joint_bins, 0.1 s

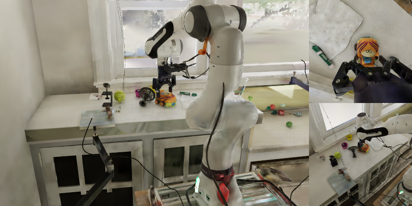R joints -9 0 15 -122 1 121 -18, 529 58 48, -2 1 -100, -42 91 1, 85. Camera -773 439 523, 91 -23 -36, -24 -97 0

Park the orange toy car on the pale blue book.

128 128 128 127 128 129 128 127
